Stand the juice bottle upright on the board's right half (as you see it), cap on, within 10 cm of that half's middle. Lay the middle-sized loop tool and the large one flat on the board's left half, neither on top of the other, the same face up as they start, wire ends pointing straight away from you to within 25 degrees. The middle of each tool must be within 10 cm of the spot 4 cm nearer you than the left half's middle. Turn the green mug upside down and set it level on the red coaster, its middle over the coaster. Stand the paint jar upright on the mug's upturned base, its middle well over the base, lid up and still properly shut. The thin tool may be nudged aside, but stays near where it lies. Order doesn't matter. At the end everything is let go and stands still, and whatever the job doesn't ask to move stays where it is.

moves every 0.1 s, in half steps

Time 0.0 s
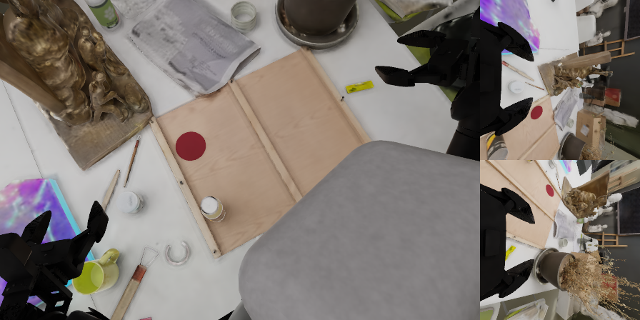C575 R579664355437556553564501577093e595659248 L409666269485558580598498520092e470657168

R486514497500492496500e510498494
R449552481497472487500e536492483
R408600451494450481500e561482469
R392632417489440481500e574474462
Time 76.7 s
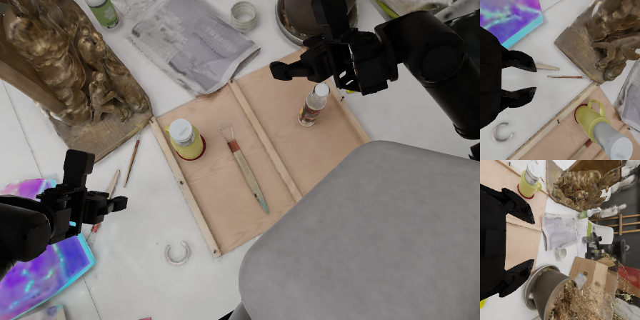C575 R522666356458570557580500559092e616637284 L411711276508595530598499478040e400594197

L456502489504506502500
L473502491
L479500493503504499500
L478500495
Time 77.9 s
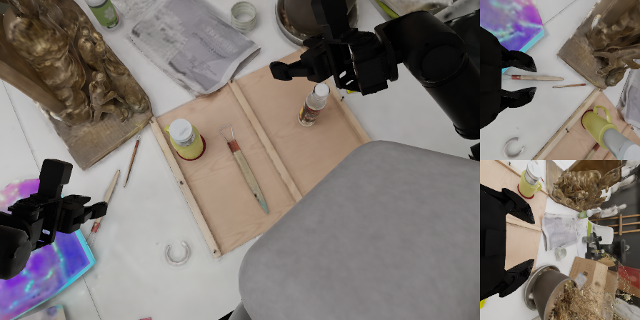C575 R522666356458570557580500559092e616637284 L400712274509594532596500472040e400594192

hold
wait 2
L496518503
L492536507
L495558502
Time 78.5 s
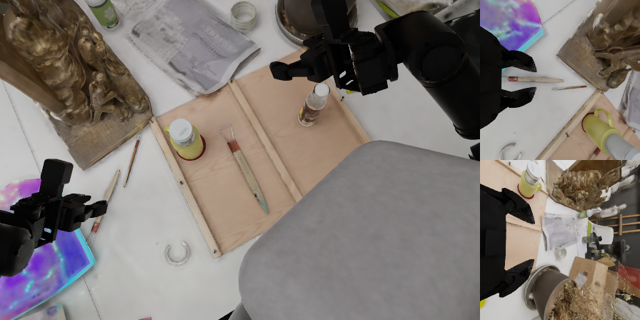C575 R522666356458570557580500559092e616637284 L399716275509594533596500472040e400595194

L499572497
L504572493
L502542492498502499460
L500514496500502500460
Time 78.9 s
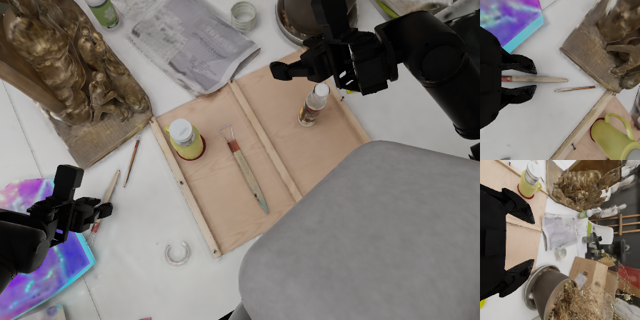C575 R522666356458570557580500559092e616637284 L399726275510594533596500471021e401600199

L500502500500500500471
L500502500500500500487
L501502498500500500487
L501502498500500500487
L519500507
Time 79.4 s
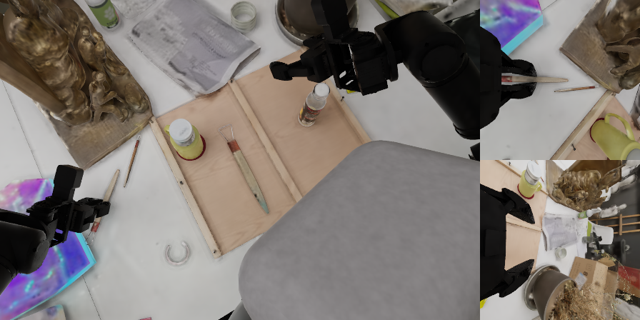C575 R522666356458570557580500559092e616637284 L399726275509594533596501471014e401600199

L536496517
L536484517
L521472511
L503448511
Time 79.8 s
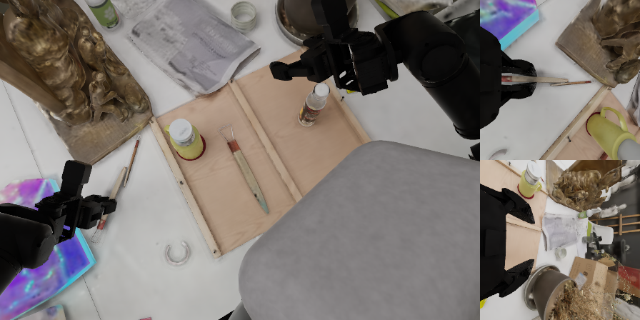C575 R522666356458570557580500559092e616637284 L404724276510594532596500471014e401599200

L501434507
L499426511
L502426510
L502454510
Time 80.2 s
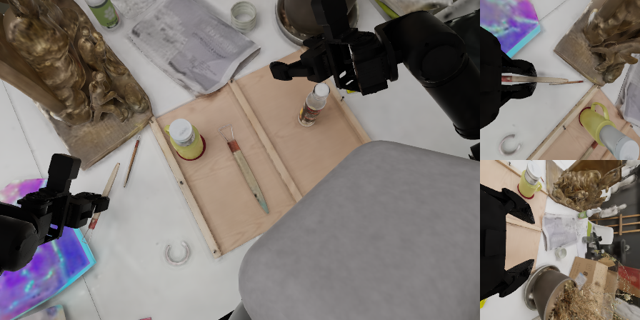C575 R522666356458570557580500559092e616637284 L404711277510594532596500471014e400593194

L502480510
L502496501
hold
hold
L501496503
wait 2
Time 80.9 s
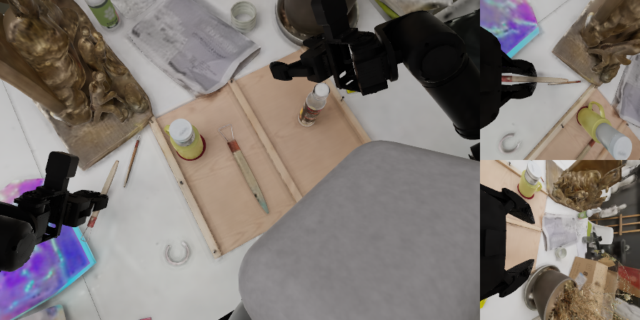C575 R522666356458570557580500559092e616637284 L404709277510594533596500471014e400593194

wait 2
L513500500500508500490
L524500501500516500490
L538502500500526500490
L547502500500532500490
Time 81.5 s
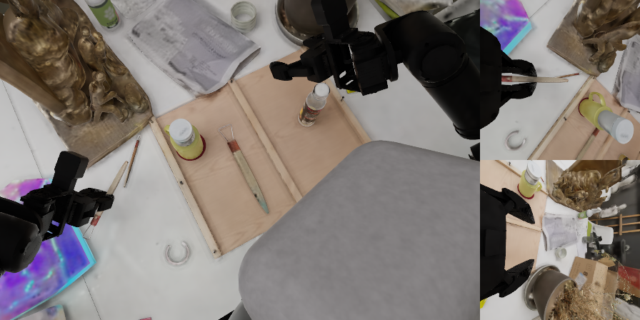C575 R522666356458570557580500559092e616637284 L410709277514594531591500458014e400592194

L555502499498536499490
L556502500500538500490
L555502502500538500490
L557504498498538499490
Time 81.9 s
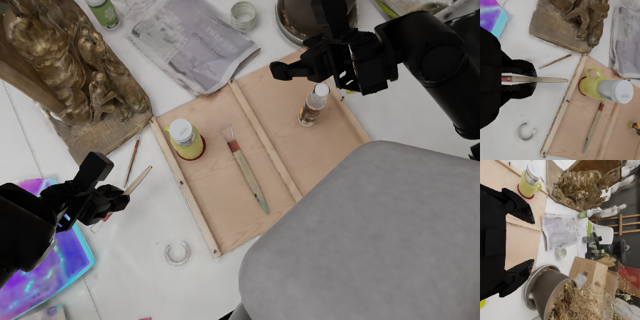C575 R522666356458570557580500559092e616637284 L421709278522594526576500435014e400592198

L556502500500538500490
L557502498500538500490
L557502498500538500490
L556502500500538500490
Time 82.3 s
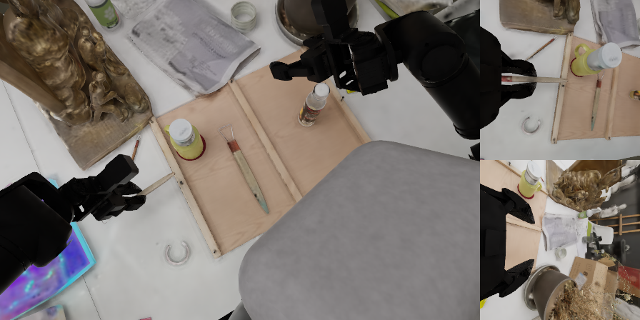C575 R522666356458570557580500559092e616637284 L431709278528594520558500418014e400592202

L555504497500538500490
L555504497499540502490
L555502497497540501490
L556502500498538499490
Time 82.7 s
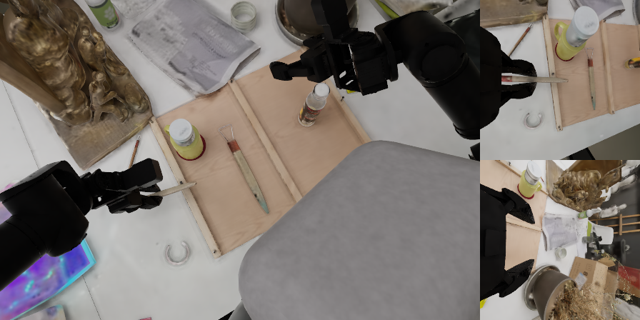C575 R522666356458570557580500559092e616637284 L444709278533594510529500404014e402591210

L552504500500538500490e509506534
L552504500500538500490e510508537
L555502502500538500490
L555500502500538500490
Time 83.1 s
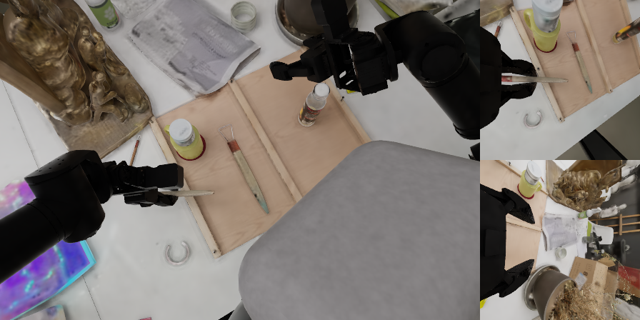C575 R522666356458570557580500559092e616637284 L453709278534594502505500400014e403592217

L555502499500538500490
L552504500500538500490
L553504498499538502490
L551506497499538502490
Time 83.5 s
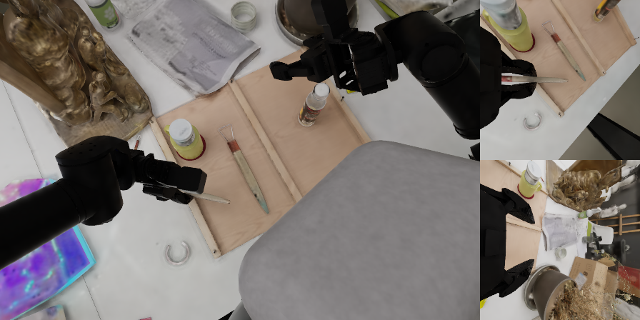C575 R522666356458570557580500559092e616637284 L464709278533594492477500403014e407592227

L553504498500540500490
L552504500500538500490
L554504501500538500490
L555502502500538500490
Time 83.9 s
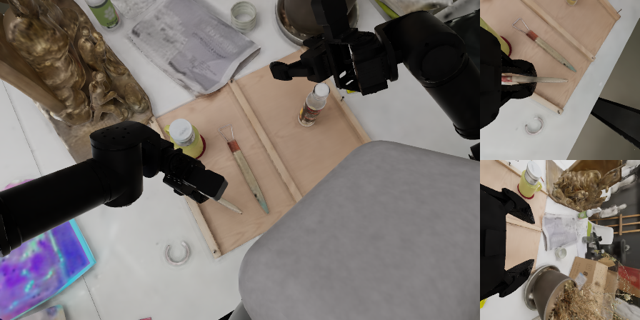C575 R522666356458570557580500559092e616637284 L477709277529594482448500415014e415593238

L554504501500538500490
L553506502500540500490
L546514503500538500490
L541522503502538501490
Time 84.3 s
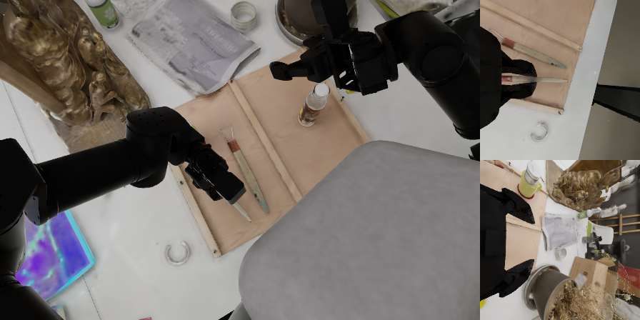C575 R522666356458570557580500559092e616637284 L487710278523594475426500433014e423595248

L531536500502536501490
L525544499500536500490
L514552498499528502490
L510554498499522502490e537556512
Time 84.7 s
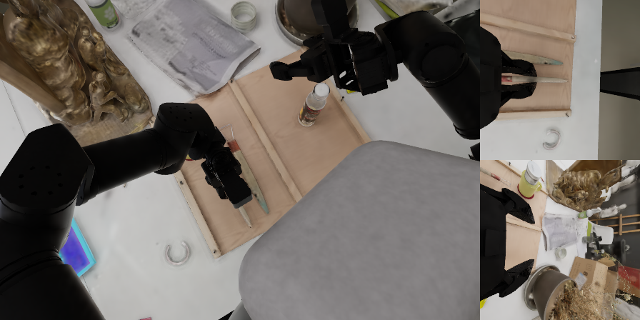C575 R522666356458570557580500559092e616637284 L491719278516594470412500452014e433601254

L505548498499512502490e522554500
L509540500498504499490
L506522501499502497527
L503510499501500498527
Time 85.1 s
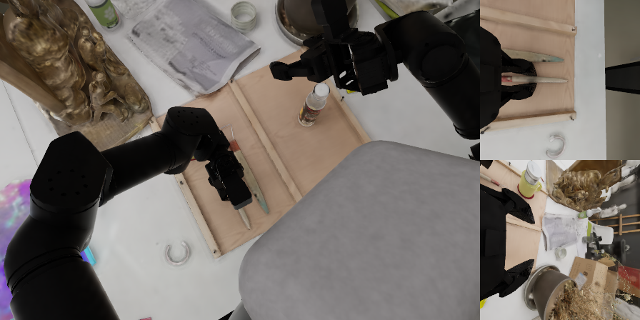C575 R522666356458570557580500559092e616637284 L492725278515594469411500455017e436608254

L500502500502500501522
L501502498500500500509
hold
hold
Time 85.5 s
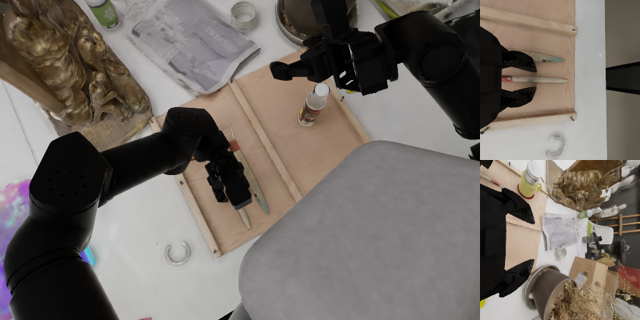C575 R522666356458570557580500559092e616637284 L492725278515594469411500455039e436608254

hold
hold
L500486500
L500470500
L498450504
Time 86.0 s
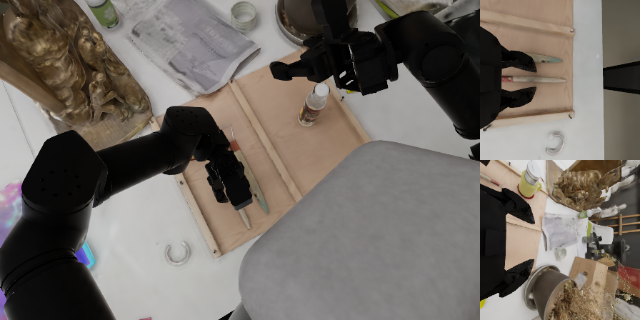C575 R522666356458570557580500559092e616637284 L492722277515594469411500455040e434606254

L498440504e469478486
L488434501e462476478
L481430497
L461424493500500500540
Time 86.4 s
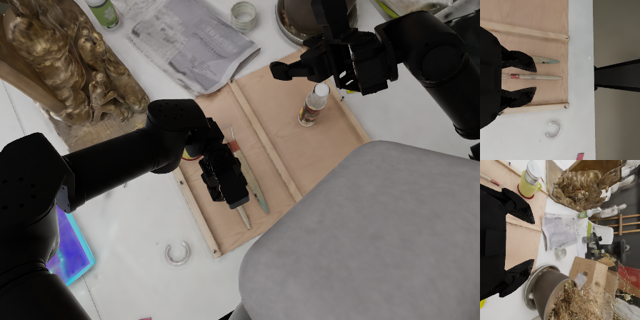C575 R522666356458570557580500559092e616637284 L490710276515594469410500455040e428601251

L446422490502500501540
L435420487502500501540
L432420483500500500525
L431422485501498498513
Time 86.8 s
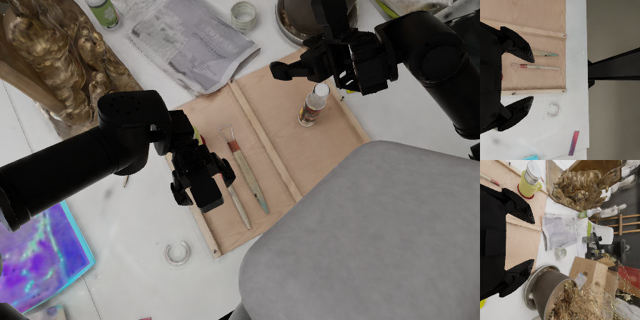C575 R522666356458570557580500559092e616637284 L476692273515594469410500456089e417589241

L432424483503498499505
L442438486
L455450488
L474474493
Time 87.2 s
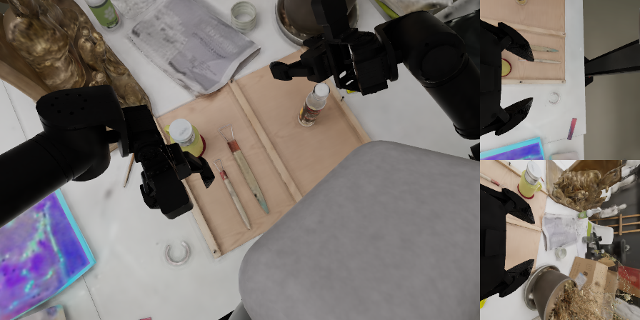C575 R522666356458570557580500559092e616637284 L466681270516594470410500455092e410582232

L492492498
hold
hold
hold
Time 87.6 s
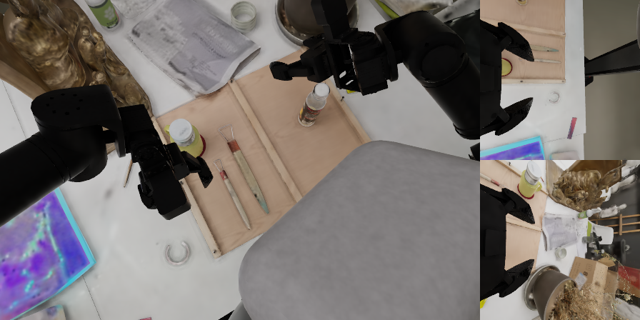C575 R522666356458570557580500559092e616637284 L465681270516594470410501455092e410582231

hold
hold
hold
hold
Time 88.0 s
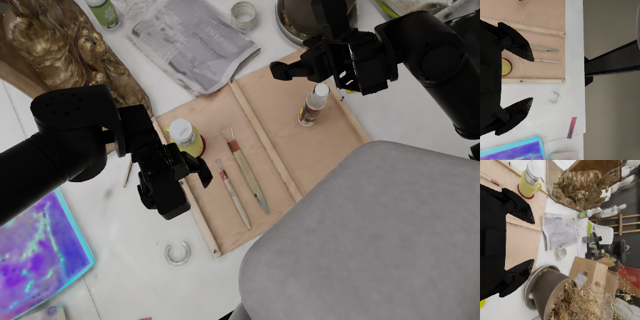C575 R522666356458570557580500559092e616637284 L465681270516594470411500455092e410582231

hold
hold
hold
hold
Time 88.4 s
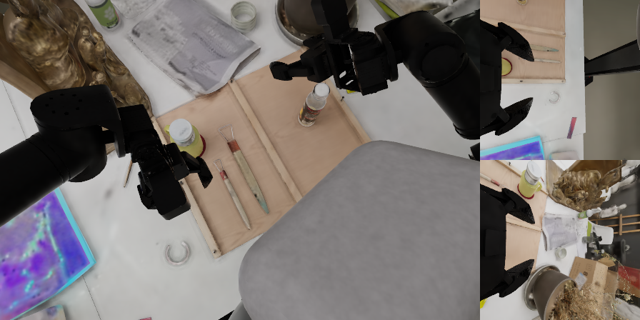C575 R522666356458570557580500559092e616637284 L465681270515594470411500455092e410582231

hold
hold
hold
hold
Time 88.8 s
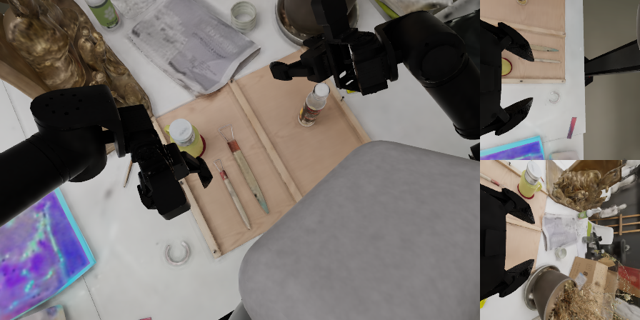C575 R522666356458570557580500559092e616637284 L465680270515594470411500455092e410582231

done
